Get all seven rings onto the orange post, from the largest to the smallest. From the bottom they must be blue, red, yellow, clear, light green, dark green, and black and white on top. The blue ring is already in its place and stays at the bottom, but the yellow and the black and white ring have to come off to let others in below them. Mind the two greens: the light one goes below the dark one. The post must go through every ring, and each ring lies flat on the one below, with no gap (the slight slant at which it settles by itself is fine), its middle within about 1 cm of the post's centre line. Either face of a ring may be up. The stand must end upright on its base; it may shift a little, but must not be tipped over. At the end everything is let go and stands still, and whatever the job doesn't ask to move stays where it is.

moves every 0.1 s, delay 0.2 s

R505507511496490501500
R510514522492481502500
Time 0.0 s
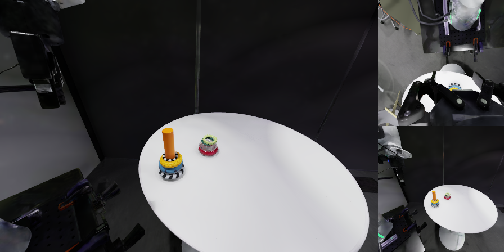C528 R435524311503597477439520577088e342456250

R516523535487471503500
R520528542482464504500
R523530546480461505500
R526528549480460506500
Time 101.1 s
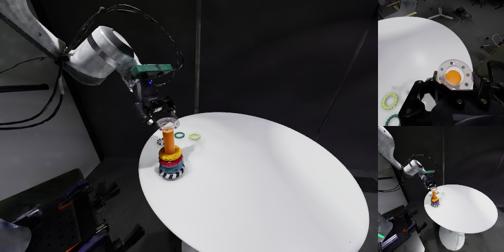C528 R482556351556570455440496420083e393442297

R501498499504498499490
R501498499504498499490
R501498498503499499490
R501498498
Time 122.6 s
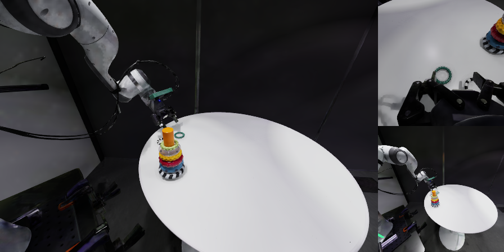C528 R477590413561569462444504417088e414476341

R504516507497503505500
R502513502497503504500
R501513500498502504500
R499514499498502504500
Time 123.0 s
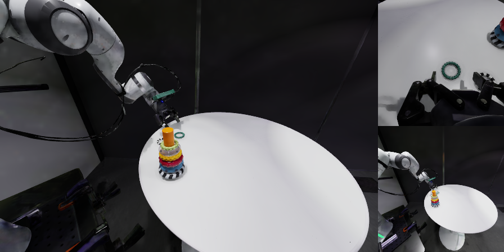C528 R478593419561569461443504418088e415484346

R500513500498502504500
R501509500
R501505501
hold
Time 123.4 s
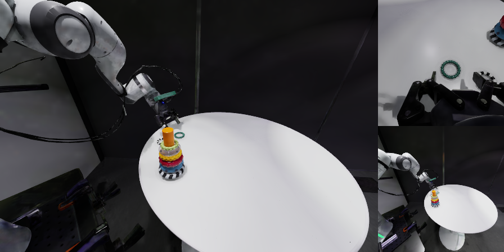C528 R478596419558571459442500419088e415486347

hold
R499497500
R499497499
R500498498
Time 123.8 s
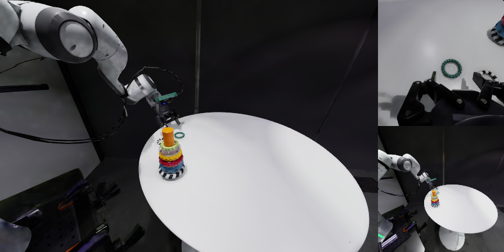C528 R479597419557571458441500419088e416488347

R500499498
R500499498
R500499498
R500499498
R500499498
R499499498
R499499499
R499499499
R499499499
R499499499
R499499499
R506506493
R513513488
R518520486
R521525487
